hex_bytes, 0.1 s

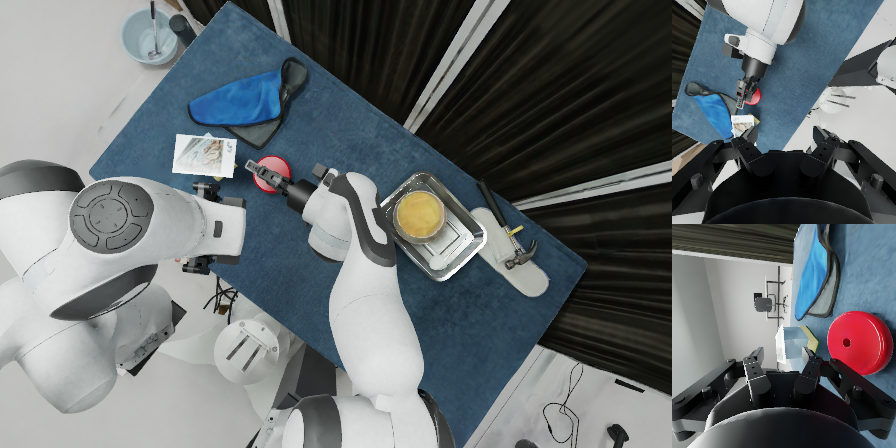R -168 919 171, -84 21 50, 19 98 -9, 61. L -199 692 25, 0 100 0, -11 0 -99, 85. Camera 1035, 2 100 5, 100 -2 0

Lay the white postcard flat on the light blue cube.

7FE7F17E380080080031F800800800800800800000
